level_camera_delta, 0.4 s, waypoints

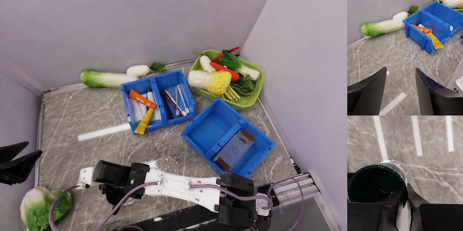R -219 672 20, -64 76 -5, -8 0 100, 8. L -407 450 96, 42 17 89, 91 0 -42, 50. Camera 758, 0 91 40, 100 0 0

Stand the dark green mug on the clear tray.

R500500500501500500524 L500500500500500500501
